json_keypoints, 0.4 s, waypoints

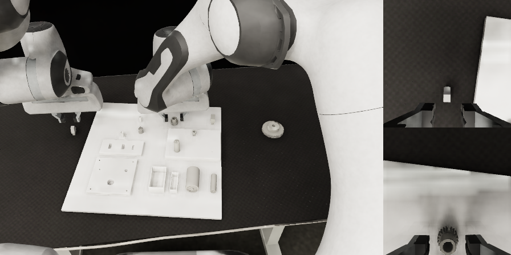R 580 0 30, 0 0 -100, 0 -100 0, 36. L 564 292 63, 0 0 -100, 0 -100 0, 26. Camera -122 3 726, 69 -5 -73, -7 -100 0
{"right": {"points": [580.0, 0.5, 150.1, 579.6, 28.3, 30.1, 579.7, -27.8, 30.2]}, "left": {"points": [564.3, 292.0, 182.7, 564.0, 269.2, 62.7, 564.0, 314.9, 62.7]}}

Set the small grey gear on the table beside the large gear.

{"right": {"points": [579.6, 0.3, 150.0, 579.3, 27.8, 29.9, 579.3, -27.8, 30.0]}, "left": {"points": [567.2, 291.7, 179.8, 567.1, 269.1, 59.8, 567.2, 315.3, 59.9]}}
